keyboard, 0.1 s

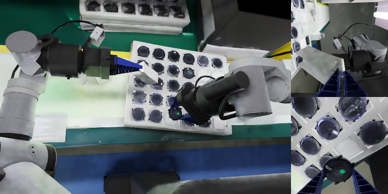R 232 613 137, -16 99 6, 70 16 -69, 48. L 78 491 235, 100 0 5, 0 -100 0, 8. Camera 739, 19 94 28, 98 -19 0

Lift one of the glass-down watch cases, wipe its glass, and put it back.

R> d3 f7 s4 k1 e2 l3 x16 L> x8
